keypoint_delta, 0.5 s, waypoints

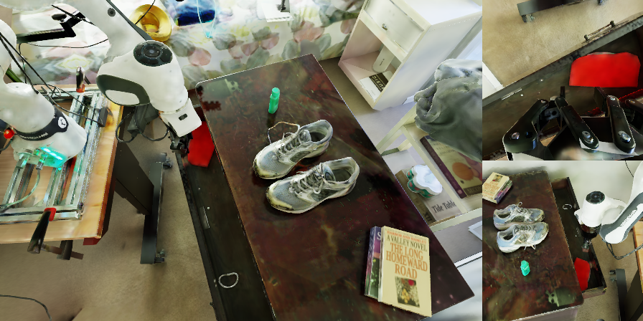R -169 696 417, 2 100 0, 15 0 99, 48. Camera 731, -1 89 46, 100 1 0

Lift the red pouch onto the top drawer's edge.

R517606505494500503502500501
